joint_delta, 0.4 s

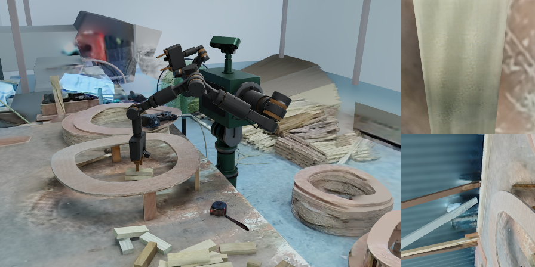R joints 159 10 111 144 109 -88 -33, 175 -491 466, 97 4 -26, -26 1 -97, 72. L joints -32 109 72 -57 6 -63 3, 514 62 92, 1 1 -100, 53 85 1, 61. Base. Head 30 45. Camera 988 1626 841, -43 -84 -34, -89 46 0

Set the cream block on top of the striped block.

L435487486440490532428501
